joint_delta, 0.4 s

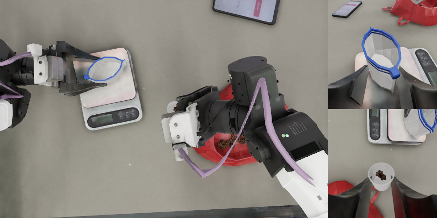R joints 22 95 68 -39 -41 -78, 318 -85 121, 3 73 -68, 94 21 27, 34. L joints -8 128 57 60 79 12, 397 86 57, 6 -100 -3, -100 -6 0, 49. Camera 302 0 706, 2 -9 -100, 2 -100 9

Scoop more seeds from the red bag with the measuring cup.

R566544566654583588490 L500500500500500500495
